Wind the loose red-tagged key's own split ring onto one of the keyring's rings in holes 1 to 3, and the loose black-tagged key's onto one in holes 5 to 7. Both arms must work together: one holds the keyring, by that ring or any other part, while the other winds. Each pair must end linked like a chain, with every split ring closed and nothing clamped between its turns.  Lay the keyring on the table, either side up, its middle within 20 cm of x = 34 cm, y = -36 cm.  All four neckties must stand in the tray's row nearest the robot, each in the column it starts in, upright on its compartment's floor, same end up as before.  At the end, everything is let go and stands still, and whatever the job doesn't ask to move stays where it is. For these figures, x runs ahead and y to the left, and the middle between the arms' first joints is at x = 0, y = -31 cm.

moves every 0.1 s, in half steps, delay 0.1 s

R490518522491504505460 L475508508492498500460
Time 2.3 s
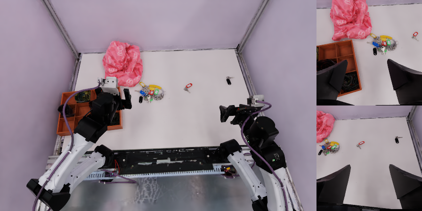C562 R576669342486519597599509512090 L453675360512534593599493489090

R480536544485510511460 L452518515482494501460
R472552565477516515460 L433524520473492502460
R482538558483518513462 L460512512479500500472
R490526562486526517466 L470504511480508498477
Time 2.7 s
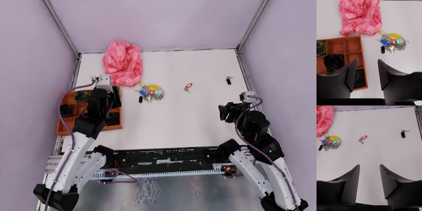C562 R571679347485533593599512511034 L441679363502545589600493501036

R488516564492526521481 L467508510479510498488
R479524575491528524500 L451506517476506497500
R482522564491522519500 L465502515483506499500
R480522565492522521500 L471506513480508498500
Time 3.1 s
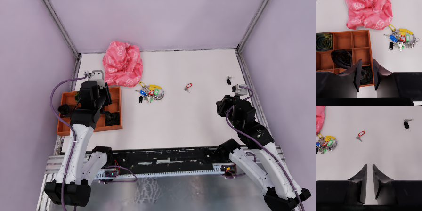C562 R568686356492543590598518500015 L431683365499556583600493506025

R481516567494522523500 L469506514480508498500
R475524577491524526500 L450506520477504499500
R479520561494520521500 L459504517483504499500
R475520562494520521500 L464506513483506499500
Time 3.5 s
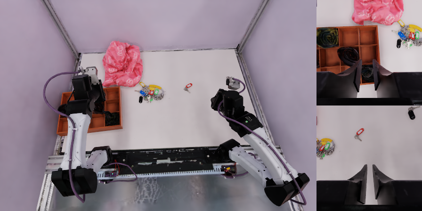C562 R565693364497553585597523489015 L423686368498566575599493509025

R472514565494520523500 L460506514481506500500
R467516577493522525500 L446506521477502501500
R474504566496518522500 L455504518483502499500
R471502569497518524500 L459510515481504500500
